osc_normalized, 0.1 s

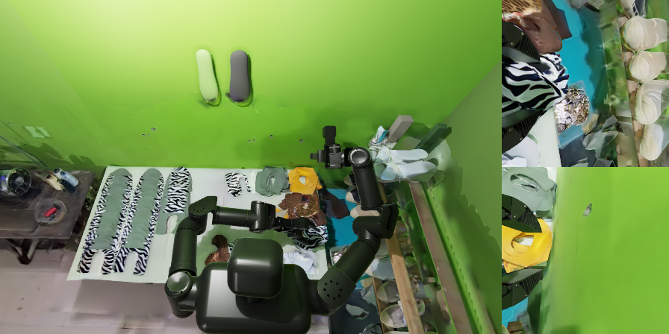R 624 -297 279, 56 5 -83, 9 -100 0, 52. L 307 -287 64, -3 -83 -56, -99 10 -10, 66. Camera -91 15 1328, 52 1 -85, 3 -100 1

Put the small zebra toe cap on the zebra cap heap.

[0.000, 0.000, 0.000, 0.000, 0.000, 0.000, -0.12, 0.001, 0.004, 0.002, 0.000, 0.000, 0.000, -0.33]
